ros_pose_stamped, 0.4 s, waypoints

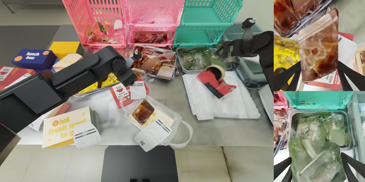R 639 -403 181, 59 6 -80, 7 -100 -2, 91. L 533 71 114, 19 -23 -95, -79 -61 -1, 73. Base. Camera 218 23 549, 49 0 -87, 1 -100 0
right_pose: {position: {x: 0.6394, y: -0.4034, z: 0.1809}, orientation: {x: -0.949, y: -0.031, z: -0.313, w: 0.022}}
right_gripper: {position: 0.0912}
left_pose: {position: {x: 0.5335, y: 0.0710, z: 0.1141}, orientation: {x: 0.888, y: -0.435, z: 0.138, w: 0.061}}
left_gripper: {position: 0.0731}
base: {forward: 0.0000, left: 0.0000, turn_left: 0.000}

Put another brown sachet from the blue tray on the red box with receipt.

right_pose: {position: {x: 0.5639, y: -0.3162, z: 0.1857}, orientation: {x: -0.934, y: -0.127, z: -0.328, w: 0.055}}
right_gripper: {position: 0.0879}
left_pose: {position: {x: 0.4863, y: 0.1009, z: 0.0927}, orientation: {x: 0.877, y: -0.465, z: 0.104, w: 0.066}}
left_gripper: {position: 0.0696}
base: {forward: 0.0000, left: 0.0000, turn_left: 0.003}
